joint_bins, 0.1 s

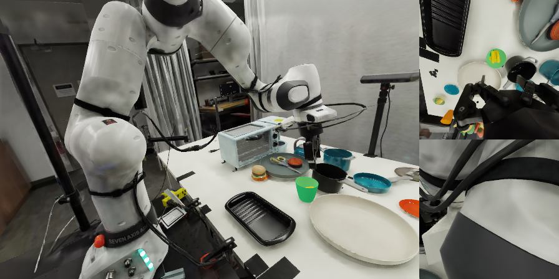R joints 21 27 -28 -115 8 144 57, 618 -92 165, 6 -14 -99, 92 40 0, 87. Camera 61 -420 504, 40 86 -32, 87 -46 -16

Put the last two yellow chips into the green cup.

128 128 128 128 128 128 128 255
